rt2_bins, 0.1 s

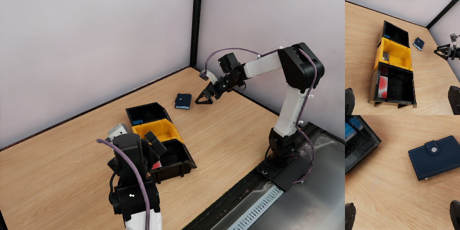R 393 -283 104, 61 42 -67, 42 -89 -18, 93. L 204 169 256, 73 -57 -37, -33 -77 55, 93. Camera -245 431 796, 58 -50 -64, -65 -76 0

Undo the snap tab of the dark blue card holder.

0 133 125 124 126 129 131 0 128 128 128 128 128 128 0
